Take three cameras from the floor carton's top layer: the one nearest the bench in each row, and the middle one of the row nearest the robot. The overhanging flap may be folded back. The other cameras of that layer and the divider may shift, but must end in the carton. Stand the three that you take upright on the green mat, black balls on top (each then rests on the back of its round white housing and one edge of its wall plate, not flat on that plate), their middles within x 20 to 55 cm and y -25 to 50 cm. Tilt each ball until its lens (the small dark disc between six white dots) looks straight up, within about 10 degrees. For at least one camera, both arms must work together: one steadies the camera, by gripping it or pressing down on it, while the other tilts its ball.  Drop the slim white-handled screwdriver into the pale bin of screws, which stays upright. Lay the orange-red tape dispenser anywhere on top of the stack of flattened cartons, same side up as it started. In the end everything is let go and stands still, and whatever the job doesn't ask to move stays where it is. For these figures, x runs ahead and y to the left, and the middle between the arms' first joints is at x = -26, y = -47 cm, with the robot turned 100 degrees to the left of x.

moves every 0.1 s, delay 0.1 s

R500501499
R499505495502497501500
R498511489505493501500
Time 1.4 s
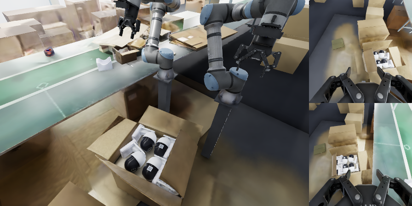C542 R458584483472587460419501559087 L595588385473588462418500557088

R496519482508489502500
R494527474512484502500
R492535468514479503500
R491543462517475503500
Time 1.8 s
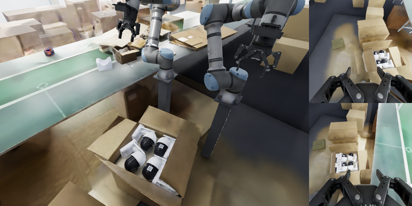C542 R457588479474589463415497552087 L595588385473588462418500557088

R490552458519470502500
R490560455520467502500
R489568454521464501500
R489575454522461499500
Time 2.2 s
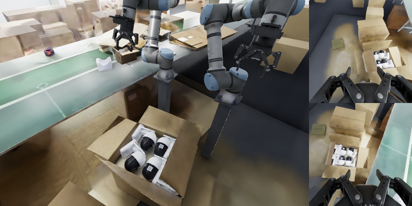C542 R455600470480594472405489530087 L595588385473588462418500557088

R489582456522459498500
R490587459521458496500
R491591462520457495500
R492594467519458493500
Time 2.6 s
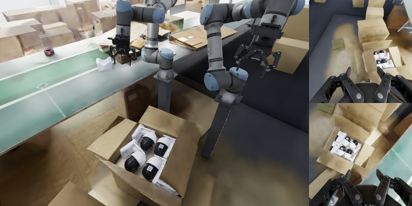C542 R452619459488598484401487495087 L595588385473588462418500557088

R494595472518458492500
R495594477516460490500
R497591482515462490500
R498586486513464489500
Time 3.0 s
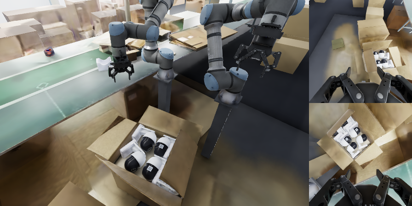C542 R450644451499600499410499456087 L595588385473588462418500557088

R499580490511468489500
R500572493509471490500
R500562496507476491500
R501550498506481492500
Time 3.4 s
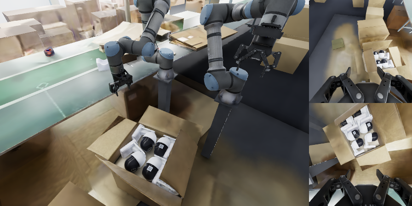C542 R450663449507599509425511435087 L595588385473588462418500557088

R500536499504486494500
R500523500502491496500
R500513500501495498500
R500506500
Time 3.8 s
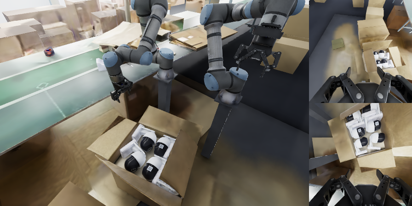C542 R450671449510599513433516427087 L595588385473588462418500557088

R500503500
hold
hold
hold
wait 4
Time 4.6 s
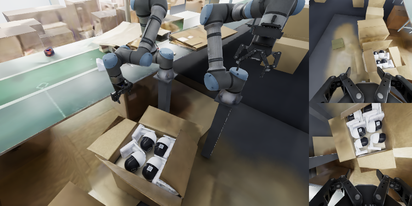C542 R450672449510599513434517427087 L595588385473588462418500557088

R500501498500499499500
R499505495500496499500
R497511489500491498500
R495519481499486497500
R493528473499480495500
R492538467498474494500
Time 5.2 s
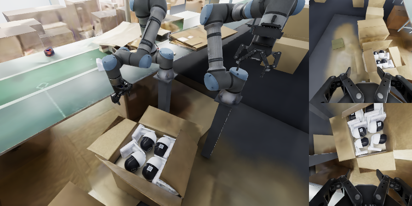C542 R450674447511598514439518423087 L595588385473588462418500557088

R491548461497469492500
R490557457497465491500
R490566455496461490500
R491574454496458489500
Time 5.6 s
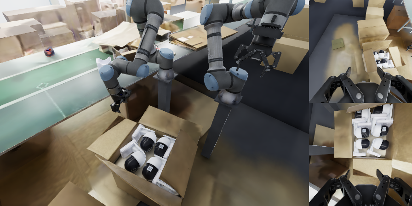C542 R448685438514598515460519410087 L595588385473588462418500557088

R492582455495456488500
R493588457495455488500
R495593460494454487500
R496596465494454487500
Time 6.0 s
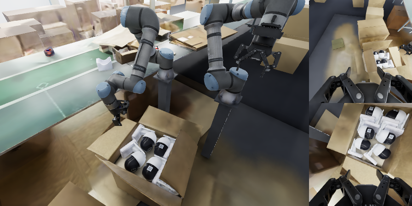C542 R445704428517597517496518402087 L595588385473588462418500557088

R498597469493455487500
R500596474493457487500
R501593479493460488500
R503587484493463489500
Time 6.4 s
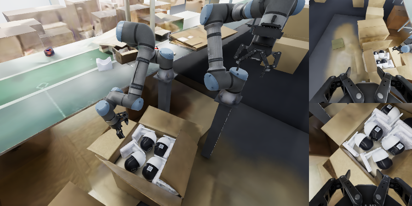C542 R444730419521596519538510408087 L595588385473588462418500557088

R503579488494467490500
R504569492495472491500
R504556494496477493500
R503541496497483495500
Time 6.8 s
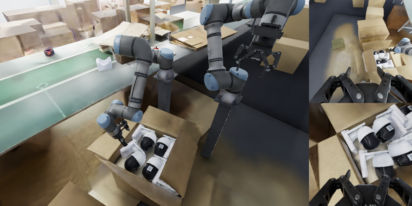C542 R445746417524595521559503420087 L595588385473588462418500557088

R502526497498489497500
R502515498498494498500
R501507498499497499500
R501503498
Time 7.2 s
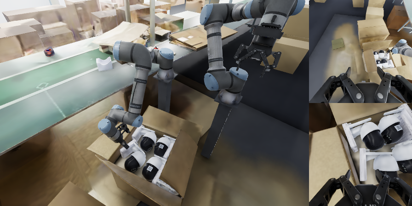C542 R445754417525595521568499427087 L595588385473588462418500557088

R501501498
hold
hold
hold
hold
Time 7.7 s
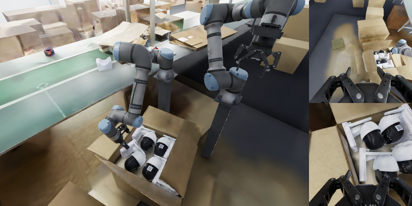C542 R446755416525595521568498427087 L595588385473588462418500557088

hold
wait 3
R500502500500500500460
R500504499499500500460
R500507498499500501460
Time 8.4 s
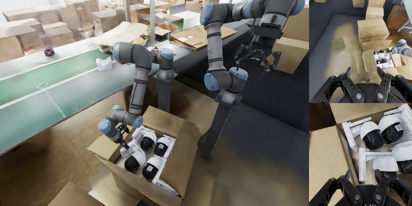C542 R446755416525595521569498427087 L595588385473588462418500557088

R500508497
R500509497499500501460
R500509497499500501472
R500507498499500501487
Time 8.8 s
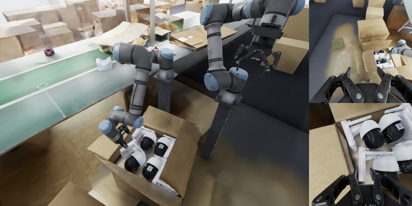C542 R446756416524595520569498427048 L595588385473588462418500557088

R500507498499500501490
R500506499499500500492
R500506500
R500506500
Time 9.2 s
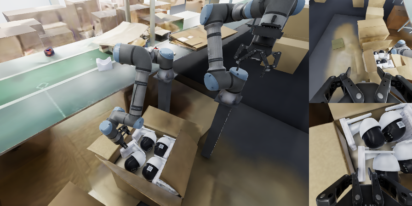C542 R446758415524595519569498427036 L595588385473588462418500557088

R500506500
R499505500
R499505500
R499505500
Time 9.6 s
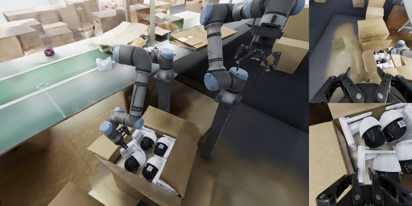C542 R446759415524595519569498427037 L595588385473588462418500557088

R499505500
R499504500
R499504501
R499504501
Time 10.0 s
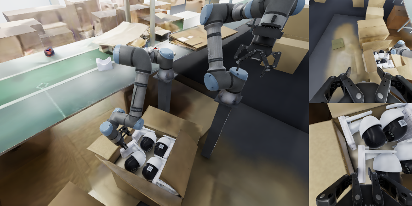C542 R446760415524595519569498427037 L595588385473588462418500557088

R499505501
R500505501
R500505501
R500505501
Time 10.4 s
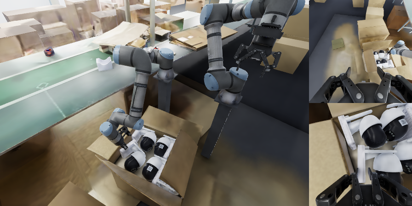C542 R446761415524595519569498427037 L595588385473588462418500557088

R501505500
R501504500
R501504500
R502503500
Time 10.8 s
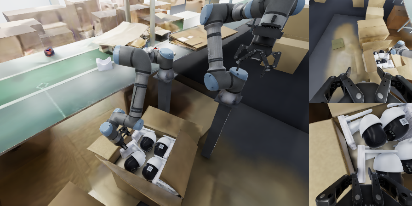C542 R445762415524595519568498427037 L595588385473588462418500557088

R502503500
R502503500
R502503500
R502503500
R502503500
R502503500
R502503500
R502502500
R502502500
R502502500500500500462
R502502500500500500462
R502502500500500500462
R503502500
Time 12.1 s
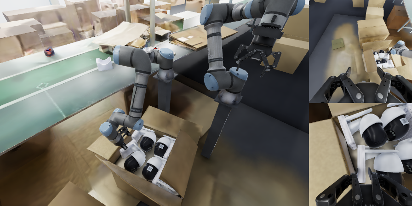C542 R445762415523595519568498427035 L595588385473588462418500557088

R502499501500500499466
R501497503500500499477
R499495505500500499477
R500496505500500499477
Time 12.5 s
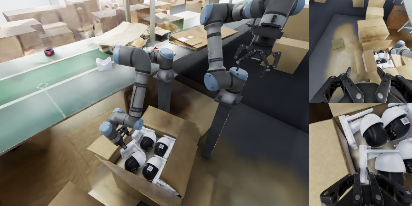C542 R445761416523595519568498427023 L595588385473588462418500557088

R499496504
R499497503
R498497501
R499498500
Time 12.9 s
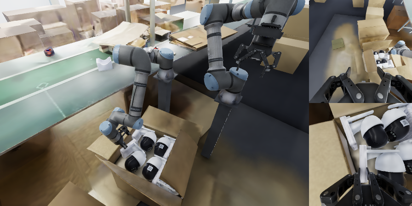C542 R445761417524595520568498427023 L595588385473588462418500557088

R499498500
R499498500
hold
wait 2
R502501498
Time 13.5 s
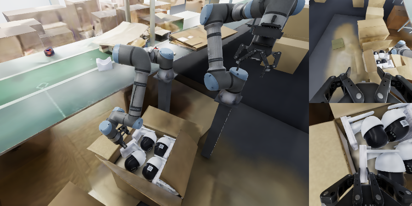C542 R445760417524595519568498427023 L595588385473588462418500557088

R503502497
R505503496
R506503496
R507504495
R507505496
R506505497
R505504497
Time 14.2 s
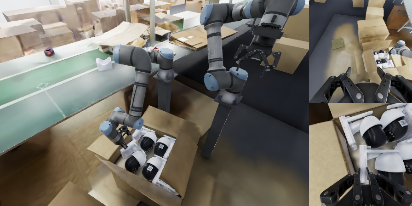C542 R446760415524595519568498427023 L595588385473588462418500557088

R505504497
R505504497
R506504497
R506504497
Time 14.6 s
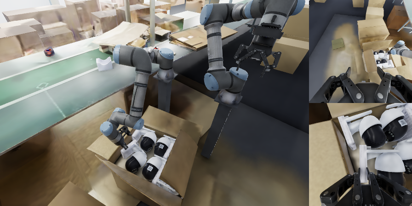C542 R446761415524595519568498427023 L595588385473588462418500557088

R506504497
R506505497
R506505497
R507505497
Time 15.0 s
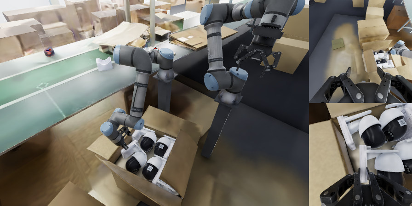C542 R447761414524595519568498427023 L595588385473588462418500557088

R507505497
R507506497
R507506497
R507505498
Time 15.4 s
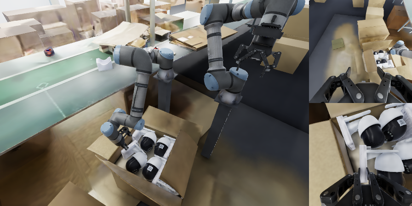C542 R447761414524595519568498427023 L595588385473588462418500557088

R506505498
R506505498
R506505498
R506505499
R506505498
R506505498
R506505498
R506505498
R506505499
R506505499
R505505499
R505505499
R505505499501500500520
R505505499501500500520
R505505499501500500520
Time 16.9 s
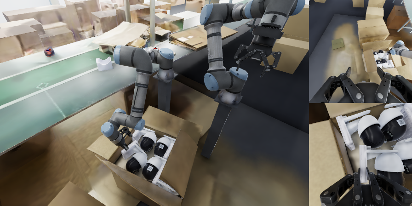C542 R447761414523595519568498427023 L595588385473588462418500557088

R505505499501499500520
R505505499500499500520
R503505501501499500505
R502504501
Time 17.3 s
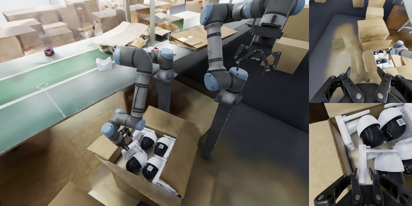C542 R448761413524595519568498427043 L595588385473588462418500557088

R502504501
R502503501
R502503501
R501503501
R501502501
hold
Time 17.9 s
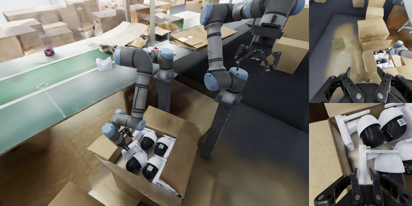C542 R449762413523595520569498427043 L595588385473588462418500557088

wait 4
R499511499
R498533500499501501500
R498544500
R498539500
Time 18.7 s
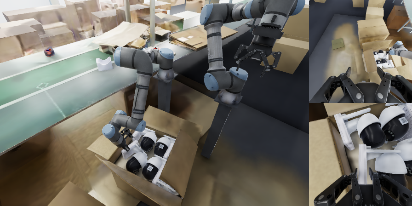C542 R449765413523595520569499427043 L595588385473588462418500557088

R499528501
R499516501
R499508500
R499504500
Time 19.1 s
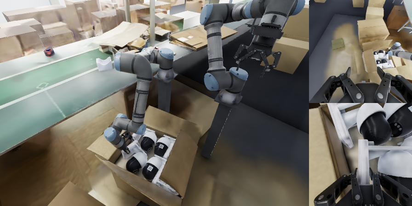C542 R449773414523595519568499427043 L595588385473588462418500557088

R499502500
hold
hold
hold
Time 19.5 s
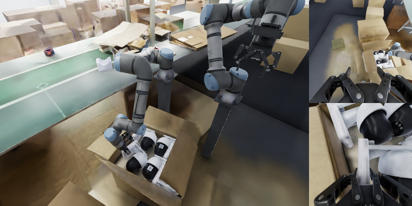C542 R449773414523595519568499427043 L595588385473588462418500557088

hold
R500500500500501500460
R500500500500501500460
R500500500500501500460
hold
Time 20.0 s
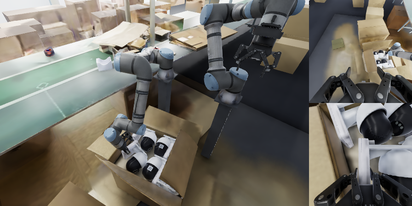C542 R448774414523596519568499426035 L595588385473588462418500557088

R501500500500500499464
R501500500500500499475
R501500500500500499475
R501500500500500500475
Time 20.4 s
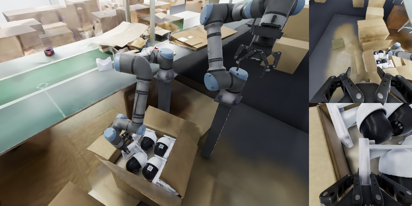C542 R448773414523595519567498426025 L595588385473588462418500557088

hold
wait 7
R499478499
R500431500
R502386504
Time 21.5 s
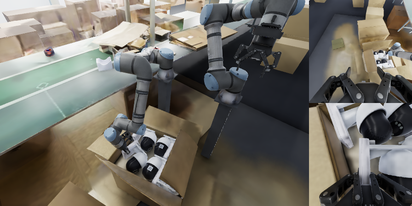C542 R449772414523595519567499426025 L595588385473588462418500557088

R502395504
R504399508
R503432507
R502457505
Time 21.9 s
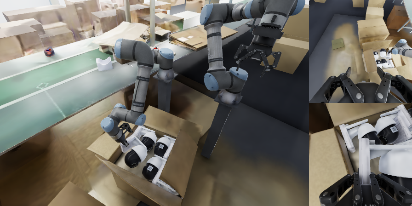C542 R449746415523595519567499426025 L595588385473588462418500557088

R501476503
R501488501
R500494500
R500497500
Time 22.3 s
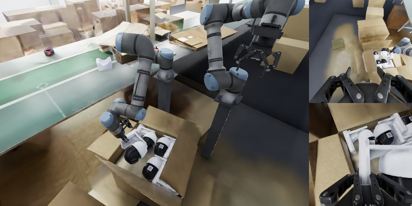C542 R449741416523595519567499426025 L595588385473588462418500557088

R500498499
hold
hold
hold
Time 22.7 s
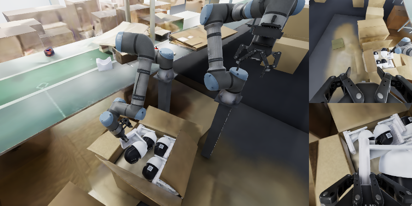C542 R450740416523595519567499426025 L595588385473588462418500557088

hold
R497498499498500499490
R488492497494501499490
R474481495486502498490
R456467494478503498490
R438450495469504499490
R421432498461504502490
